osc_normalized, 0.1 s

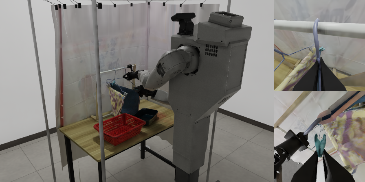R 713 -102 286, 98 22 1, -12 59 -80, 12. L 875 -111 362, 92 29 -24, 30 -95 -1, 4. Base. Camera -846 1181 1005, 72 -60 -34, -64 -77 0

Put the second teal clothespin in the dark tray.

[0.000, -0.006, -0.002, 0.000, 0.000, 0.000, 1.00, 0.000, 0.000, 0.000, 0.000, 0.000, 0.000, 1.00, 0.000, 0.000, 0.000]
